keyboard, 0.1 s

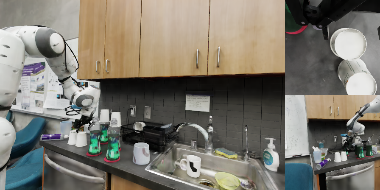R -413 269 981, -31 91 27, -64 1 -77, 83. Camera 499, 0 0 100, 100 -4 0

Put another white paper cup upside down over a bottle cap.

> a3 f7 w2
